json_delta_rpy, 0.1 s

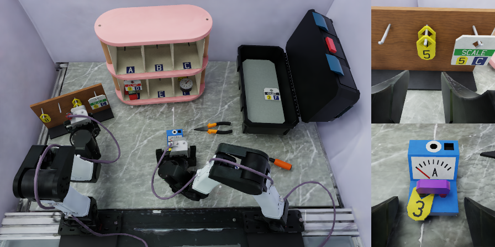R 269 26 23, 97 9 -23, 10 -100 0, 87. L 352 367 123, 91 40 -3, 40 -92 -1, 41. Camera -185 13 961, 52 -3 -85, -2 -100 2

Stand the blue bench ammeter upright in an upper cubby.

{"right": {"position": {"x": 0.2, "y": -0.4, "z": 0.2}, "rotation": {"roll": -0.1, "pitch": -0.1, "yaw": -0.1}, "grip": 0.52}, "left": {"grip": 0.48}}
